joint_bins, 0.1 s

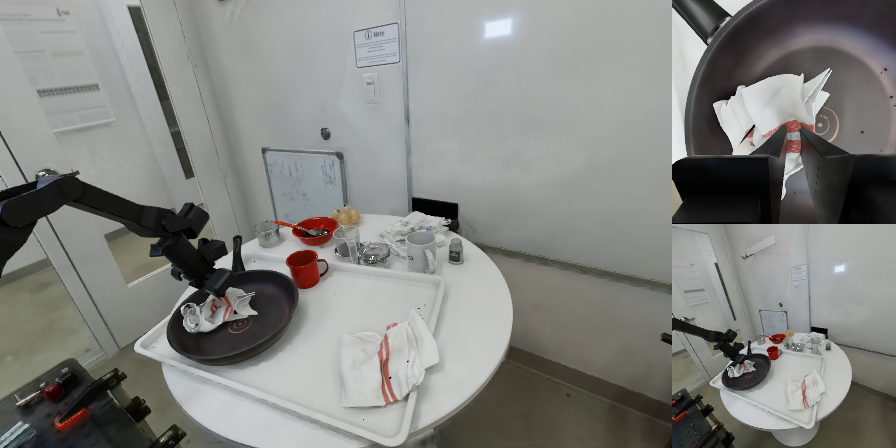R joints 20 133 89 -29 7 19, 468 147 89, 32 -2 -95, 0 -100 2, 7. Camera 134 -527 554, 70 57 -43, 57 -81 -14

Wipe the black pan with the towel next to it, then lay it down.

128 125 127 126 128 128 0
